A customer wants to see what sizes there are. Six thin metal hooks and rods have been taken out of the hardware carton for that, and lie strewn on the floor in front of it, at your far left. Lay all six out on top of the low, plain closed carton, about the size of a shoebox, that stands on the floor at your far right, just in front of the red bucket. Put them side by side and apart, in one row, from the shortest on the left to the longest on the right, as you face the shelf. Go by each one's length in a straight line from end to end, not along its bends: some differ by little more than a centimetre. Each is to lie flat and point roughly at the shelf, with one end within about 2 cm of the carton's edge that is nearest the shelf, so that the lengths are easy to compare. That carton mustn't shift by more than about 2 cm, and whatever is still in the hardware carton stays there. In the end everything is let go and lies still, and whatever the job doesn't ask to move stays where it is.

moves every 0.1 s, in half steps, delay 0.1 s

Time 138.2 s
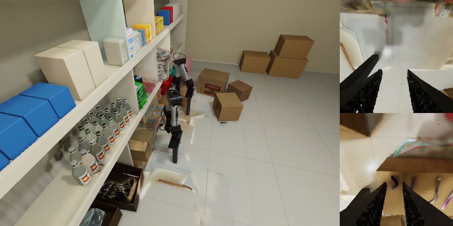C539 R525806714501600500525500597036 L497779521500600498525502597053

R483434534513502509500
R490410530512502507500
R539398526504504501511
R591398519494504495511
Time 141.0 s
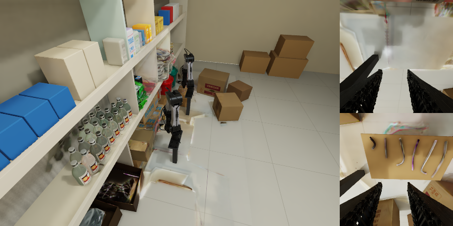C539 R549781727500600499526501597055 L497779521500600498525502597053

hold
hold
hold
hold
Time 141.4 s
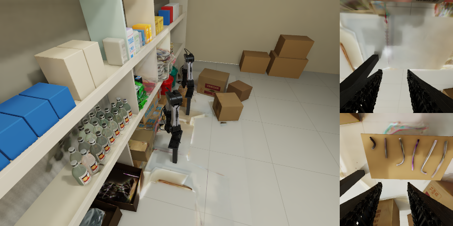C539 R549781727500600499526500597055 L497779521500600498525502597053

done
